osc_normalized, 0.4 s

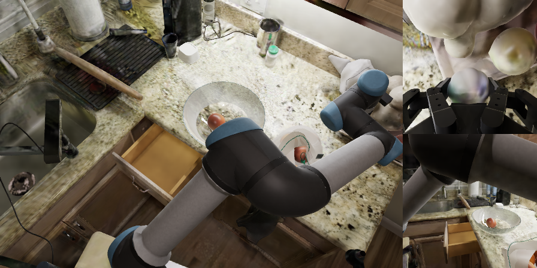R 773 -379 81, 23 -16 -96, -58 -81 -1, 52. Camera 20 -93 1010, 48 18 -86, 36 -93 0

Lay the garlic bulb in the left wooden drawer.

[-0.083, 0.037, 0.110, -0.078, -0.121, 0.096, 0.71]
